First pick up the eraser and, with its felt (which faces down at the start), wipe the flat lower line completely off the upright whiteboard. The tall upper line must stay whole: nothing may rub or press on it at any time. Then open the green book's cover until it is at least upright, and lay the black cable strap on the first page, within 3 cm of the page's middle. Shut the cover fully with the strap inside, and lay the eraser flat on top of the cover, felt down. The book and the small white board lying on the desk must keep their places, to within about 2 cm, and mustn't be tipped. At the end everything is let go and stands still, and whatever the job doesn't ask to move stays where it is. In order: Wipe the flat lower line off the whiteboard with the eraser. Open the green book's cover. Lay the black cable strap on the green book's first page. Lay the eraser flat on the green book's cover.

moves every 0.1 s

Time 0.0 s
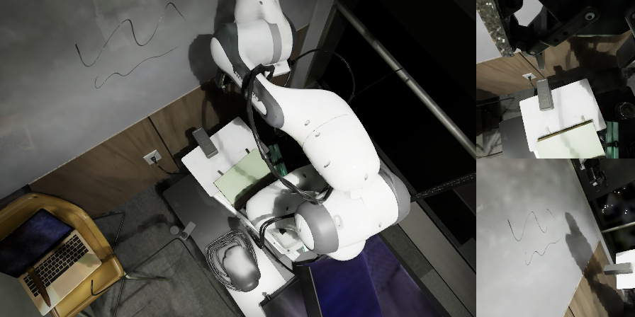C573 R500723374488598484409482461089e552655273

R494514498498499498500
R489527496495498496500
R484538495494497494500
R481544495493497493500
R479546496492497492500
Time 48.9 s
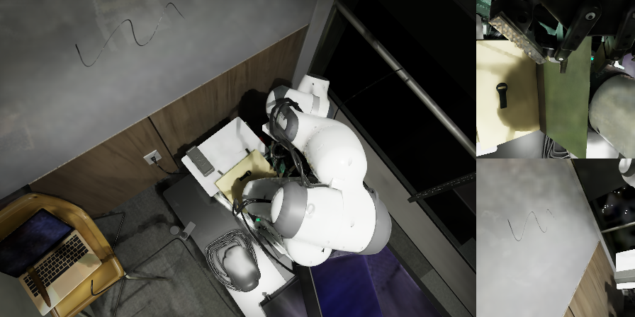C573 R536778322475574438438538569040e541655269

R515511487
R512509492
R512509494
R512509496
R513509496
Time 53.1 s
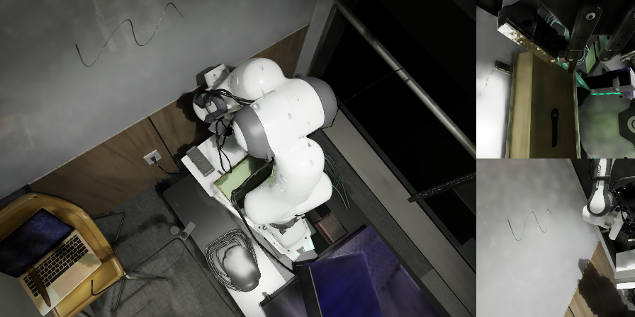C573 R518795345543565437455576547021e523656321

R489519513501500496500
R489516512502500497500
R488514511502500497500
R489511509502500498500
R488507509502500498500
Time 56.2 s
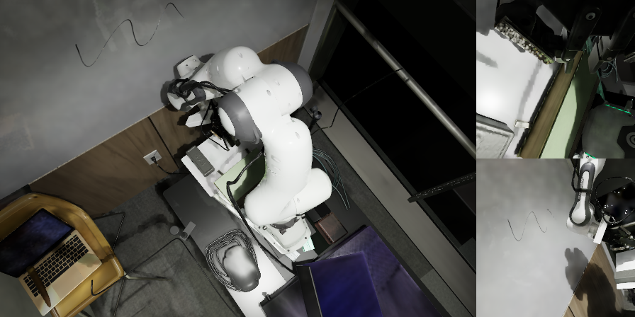C573 R496795354547562437427567512027e514664334

R471503493484482518509
R470504492484482517518
R470505491484482517512
R470506491485482517517
R470506491485482518512
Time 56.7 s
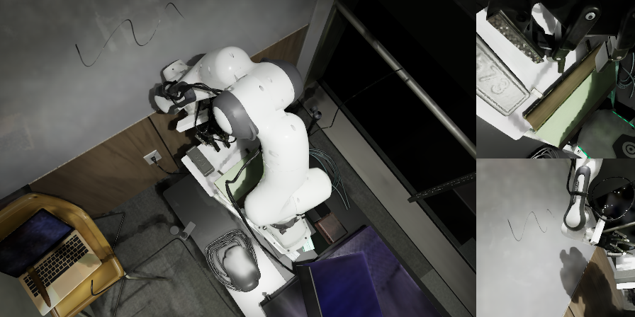C573 R485797351548560436415551484048e510667337

R470506491485482518518
R470505491484482517512
R470505491484483517517
R470506491484483517511
R472506492485484516517
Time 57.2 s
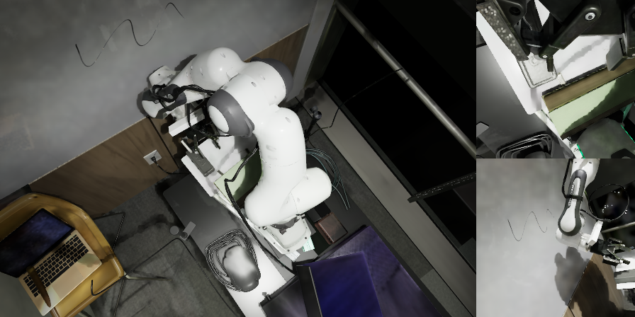C573 R475798347550559436414527458070e507671340

R475506493487485515511
R479505494489487513509
R485503497492491509500
R488502498493493507509
R490502499494494507509
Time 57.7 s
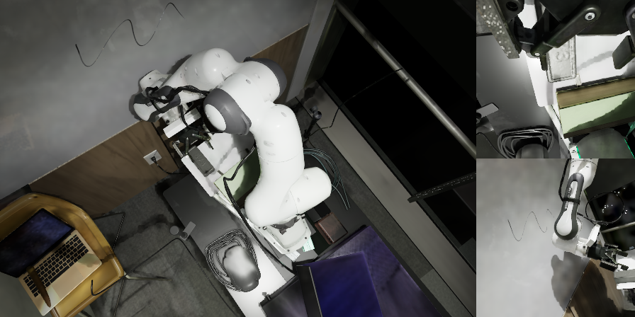C573 R468799344551558436418512445086e504674343

R490503499494494507507
R490503498494494507500
R489502497494494507500
R489502497494493506500
R492502498496495505500
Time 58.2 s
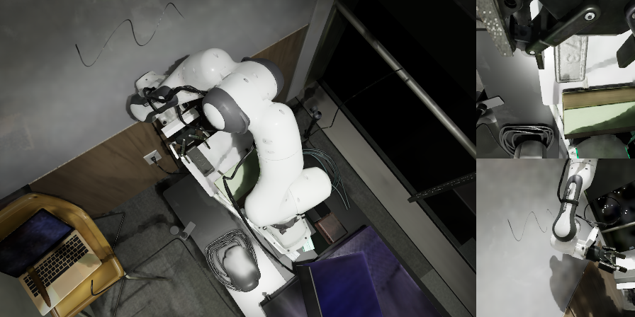C573 R465800343551557436421503439090e503676344

R494501499497496504500
R497501500498498503500
R499501501499498502500
hold
hold
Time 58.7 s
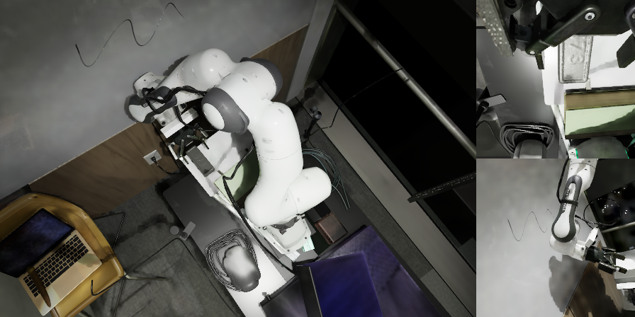C573 R464800343551557436422501438090e503677344

hold
hold
hold
hold
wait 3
R500511501
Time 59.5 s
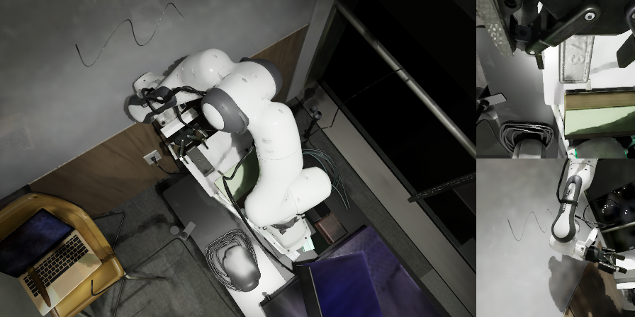C573 R464800343552557436422500437090e502677344

R500519501
R500524501
R500521502
R500520503
R500518504
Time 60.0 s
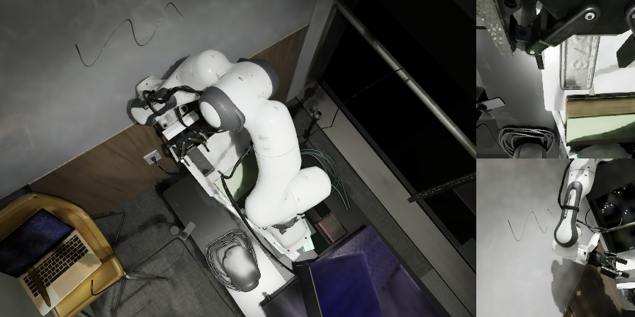C573 R464806342551556435422499437090e501680347

R499516504
R499515503
R499514503
R500514503
R500514503
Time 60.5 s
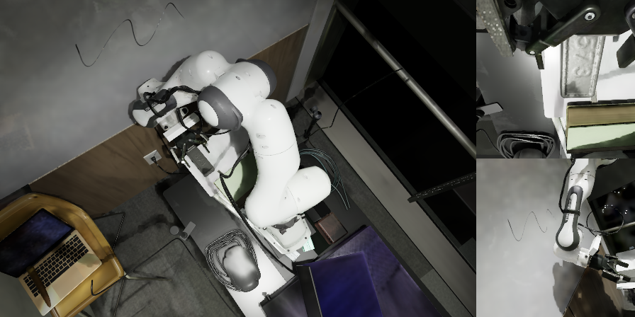C573 R464810342551556435422499437090e499683348

R500512503
R500509503
R500506503
R500505503
R500504503
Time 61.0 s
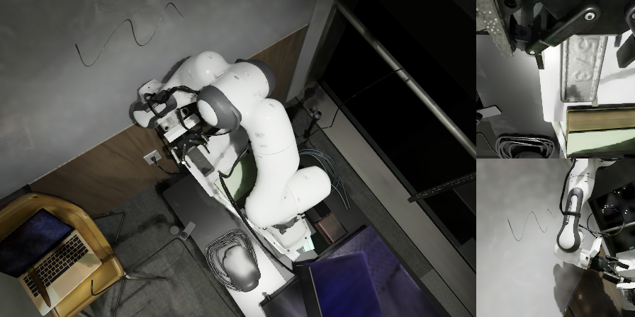C573 R464812343551557436422499437090e499684349

R500503502
R500502501
hold
hold
hold
hold
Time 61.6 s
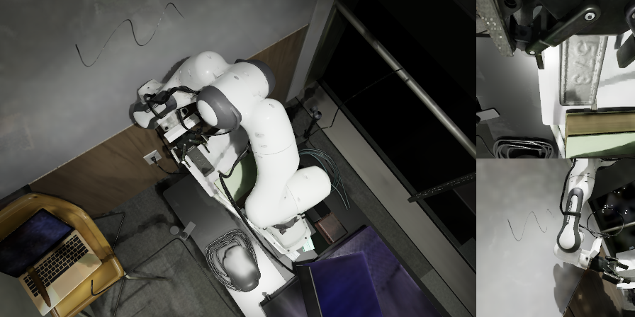C573 R463813343552558437423499437090e499684349

R501500499500500500460
R501500499500500500460
R501500499500500500460
R501500499500500500460
R501500499500500500460
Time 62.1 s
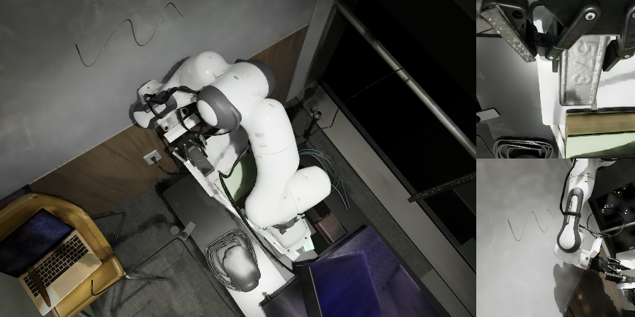C573 R464813343552558437423499437054e499684349

R501500499500500500460
R501500499500500500460
R501500500500500500460
R501500500500500500460
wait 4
R501486500500504500490
R502472500500508501490
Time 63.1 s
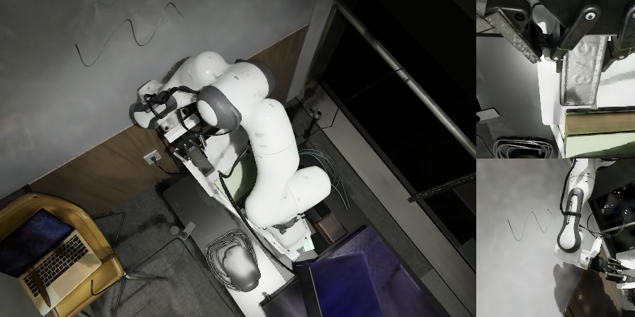C573 R464813343551558436422500437049e500683348

R506458499500516502490
R510447498500523503490
R517447496501527503490
R523451493501528503490
R527463488502528503490
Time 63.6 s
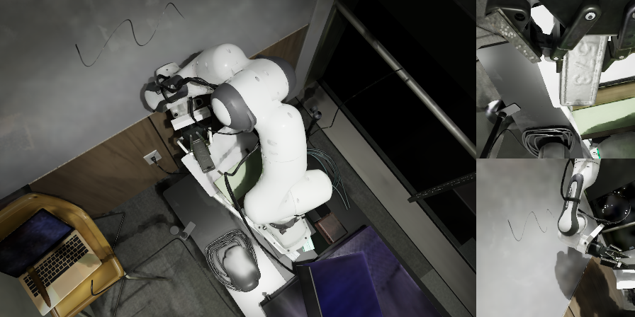C573 R468799344530558425408497461049e510672343

R528474484502528504490
R530483481502528504490
R531488480502528505490
R532490480502528505490
R532490481502528506490
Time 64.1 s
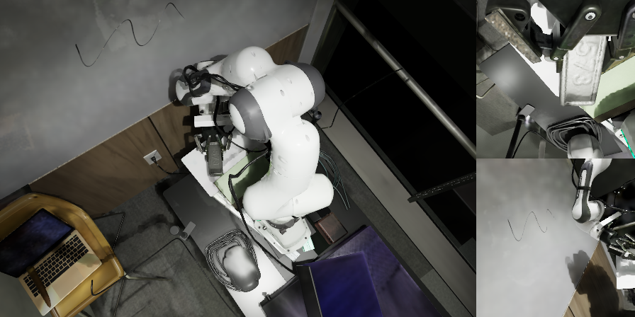C573 R480796339501559420400495495049e521661332

R532490482503528506490
R531490483503528506490
R530490484504528506490
R530489485504528506490
R529490486504528506490
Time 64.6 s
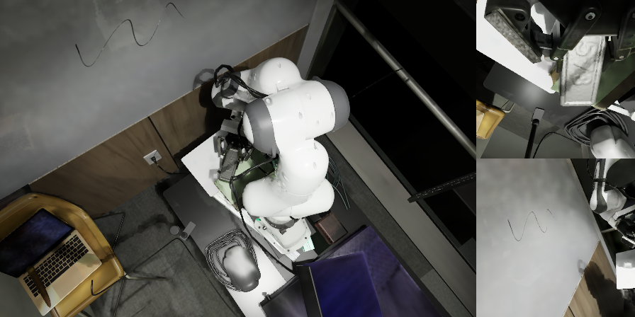C573 R493796333471559425405492530049e529655320

R528490487504528506490
R524494489504528506490
R522497490504527505490
R517503493504526505490
R512507495504524505490
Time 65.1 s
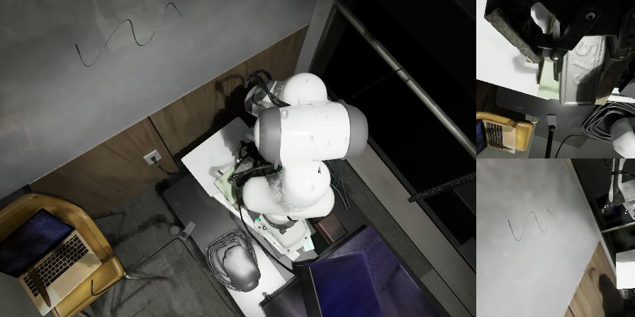C573 R503797328446559440420488559049e535652310

R507508498504520505490
R503508500504516504490
R501507503503512503490
R499506505503509503490
R499506506502507503490
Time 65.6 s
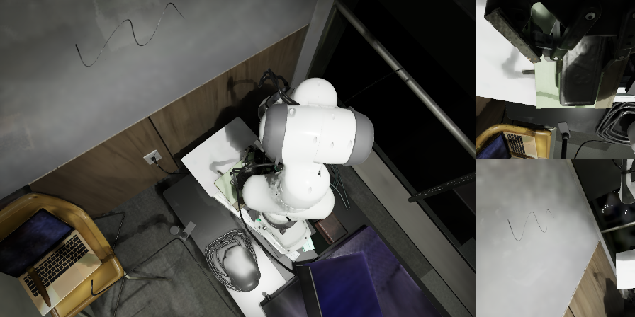C573 R506801325436559451432485571049e537652309

R498506507502505503490
R498507507501504503490
R498508507501503503490
R498506507501502503490
R498503508501502503490
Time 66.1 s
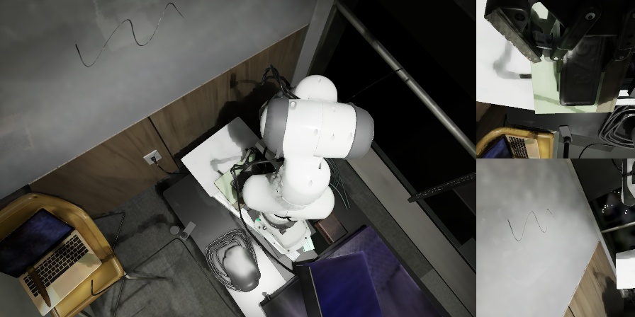C573 R506804325435559453433485573049e538653313

R497500509501502503490
R498500510502502503490
R498499511502502503490
R498499511502502503490
R498499510
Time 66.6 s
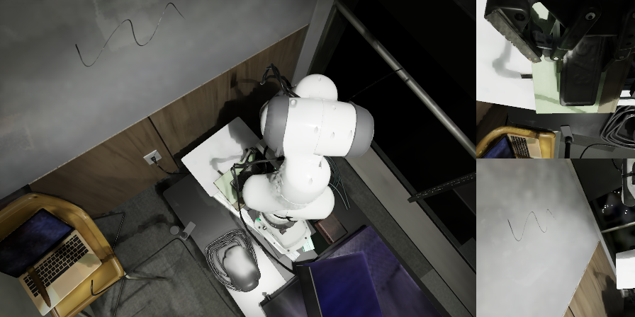C573 R506804325434559454434483573049e538653314

R499499508
R499499506
R499499504
R499499503
R499499502
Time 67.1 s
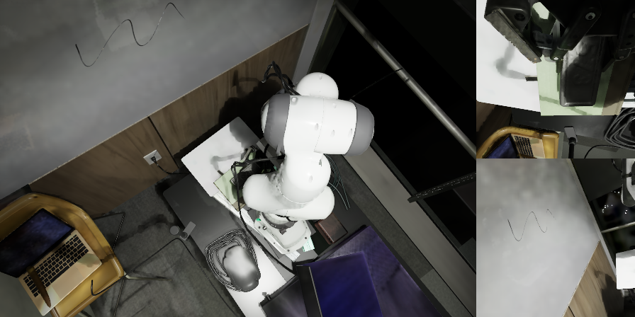C573 R506804327433558455435482574049e538654315

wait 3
R499499498
R499499498
R499499498
R499499498
R499499498
R499499498
R499499498499500500540
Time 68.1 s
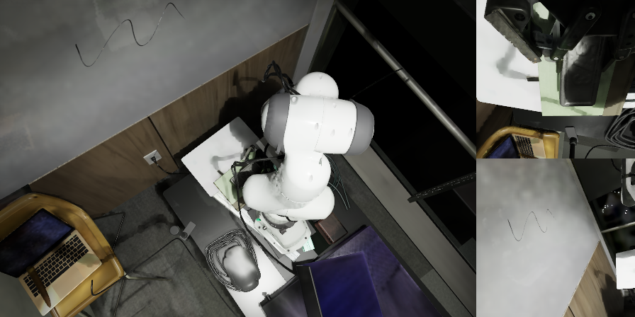C573 R506804328432558455435482574049e539653315

R499498498499500500540
R503484500499500499540
R507469503500500499533
R514455511500500499523
R519444519501500497515
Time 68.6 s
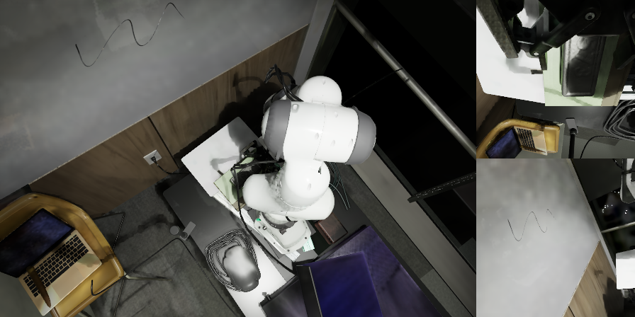C573 R506797329431555453435481574086e538652309

R523438529501501496506
R525436535501501496500
R520453525501501495500
R515473513500500495500
R509489501499500496500
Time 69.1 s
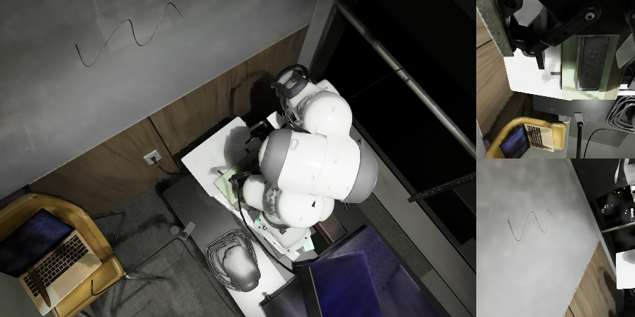C573 R512779340431557456436479574089e536651293

R506497496498500496500
R506500495498500497500
R506500495498500497500
R505499496498500497500
R503499498
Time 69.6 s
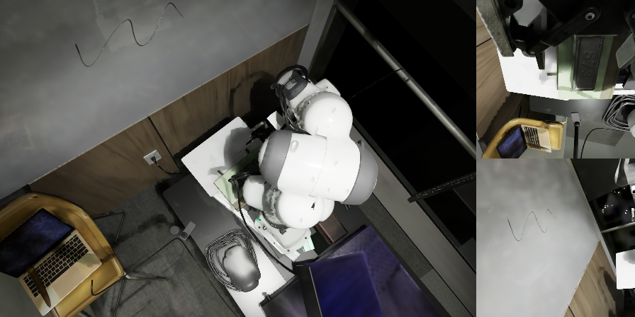C573 R513779338432558454435482574089e536651292

R502499499
R500498500
hold
hold
hold
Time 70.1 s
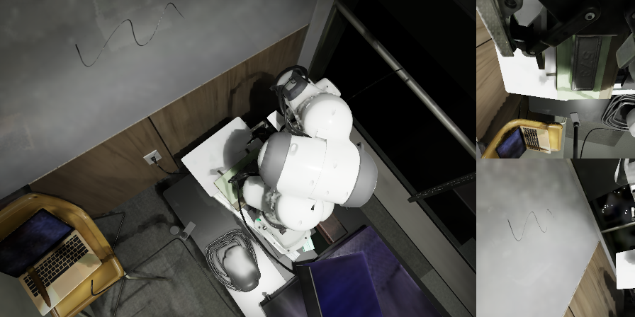C573 R513779339433558454435483574089e536651291

hold
hold
hold
hold
hold
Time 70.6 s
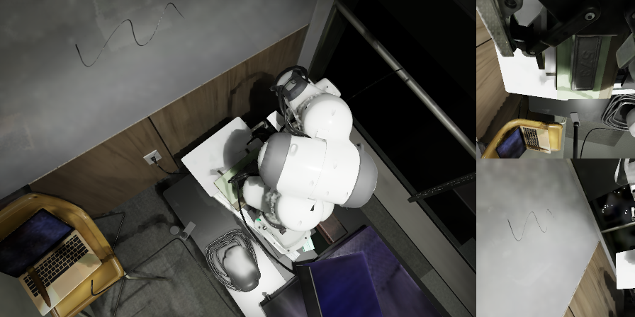C573 R513779338433558454435483574089e536651291

hold
hold
hold
hold
hold
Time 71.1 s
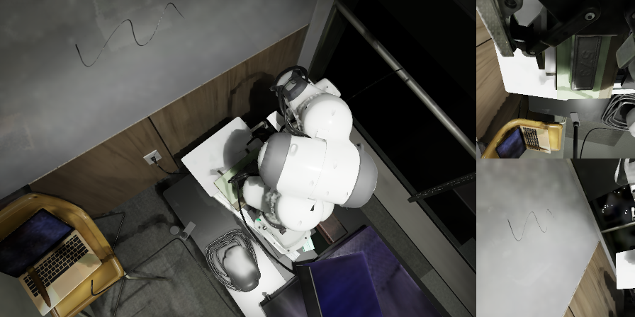C573 R513779338433558454435483574089e536651291

hold
hold
hold
hold
hold
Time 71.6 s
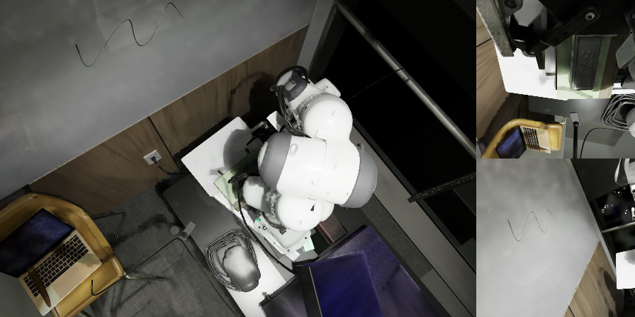C573 R513779338433558454435483574089e536651291

done
